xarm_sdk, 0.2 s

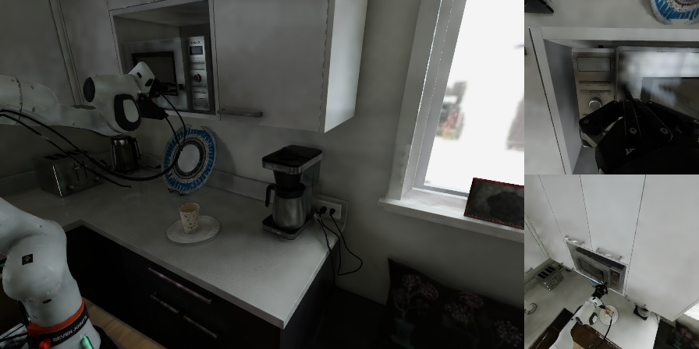R 595 91 617, 100 -1 -3, 1 100 0, 1. Camera -192 -744 676, 80 47 -36, 51 -86 0
arm.set_servo_cartesian([595.5, 90.7, 616.7, 172.0, 88.1, 171.2])
arm.set_gripper_position(8)

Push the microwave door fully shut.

arm.set_servo_cartesian([616.6, 90.2, 618.7, 184.2, 88.1, 183.7])
arm.set_gripper_position(1)
